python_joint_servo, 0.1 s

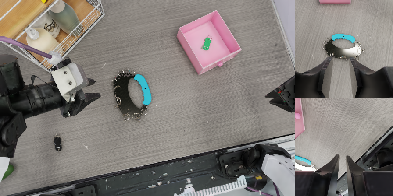R joints -21 63 62 -76 1 44, 175 -351 181, 21 -10 -97, -89 -43 -14, 16. L joints -15 77 69 -40 50 40, 286 111 247, 21 -85 -48, -97 -25 0, 29. Camera 141 5 764, 18 -4 -98, -22 -98 0
right.servo_j([-0.371, 1.106, 1.091, -1.326, 0.019, 0.761])
right.gripper.move(0.016)
left.servo_j([-0.261, 1.344, 1.196, -0.693, 0.870, 0.703])
left.gripper.move(0.029)

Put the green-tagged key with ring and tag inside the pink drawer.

finish()
